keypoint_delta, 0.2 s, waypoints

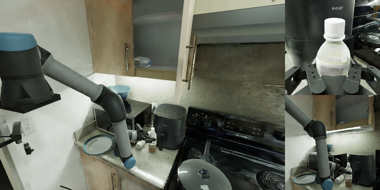R 79 657 885, 87 34 35, 37 -1 -93, 57. Camera 789, 0 32 95, 100 0 0

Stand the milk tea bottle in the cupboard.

R501499500515500462486501536
